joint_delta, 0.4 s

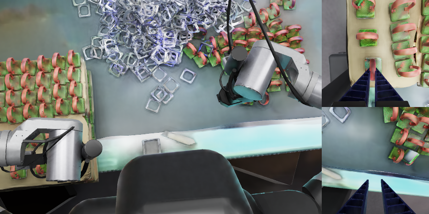R joints -56 -70 57 -115 -77 83 -42, 303 -250 126, 0 0 -100, 18 -98 0, 27. L joints -78 75 -83 -148 75 93 -96, 188 259 170, 0 34 -94, 100 0 0, 11. Camera 131 -7 1104, 18 -2 -98, -11 -99 0

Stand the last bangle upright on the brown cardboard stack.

R500500500500500500500501 L503495491503488497498489
